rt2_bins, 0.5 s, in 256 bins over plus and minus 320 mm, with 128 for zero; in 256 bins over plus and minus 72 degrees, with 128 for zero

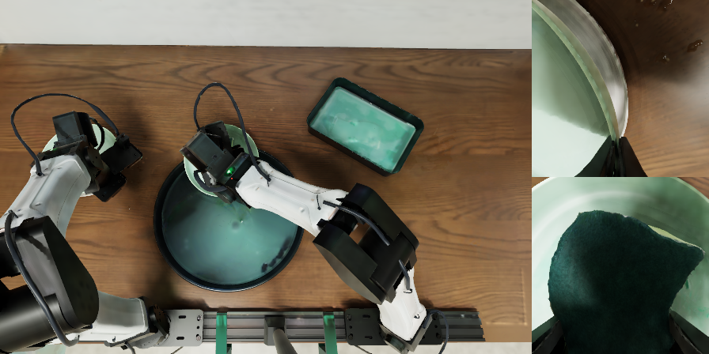R 368 121 64, 55 16 -82, 36 -93 5, 53. L 315 393 67, 19 26 -95, -61 -72 -33, 3. Camera 63 32 788, 34 -2 -94, 0 -100 2

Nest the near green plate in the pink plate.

0 128 128 128 128 128 128 210 128 129 128 128 128 128 255
